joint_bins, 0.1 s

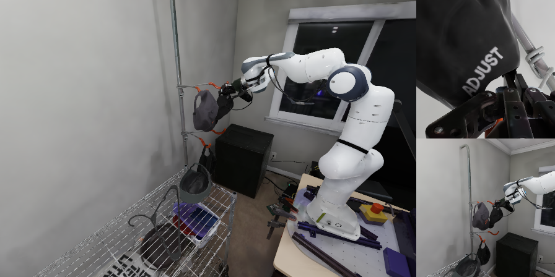R joints -41 7 28 -106 68 161 -46, 742 -177 443, 88 13 -45, 12 87 48, 7. Camera 153 785 752, 50 -70 -51, -81 -58 0

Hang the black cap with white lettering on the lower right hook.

125 128 128 130 132 120 123 0
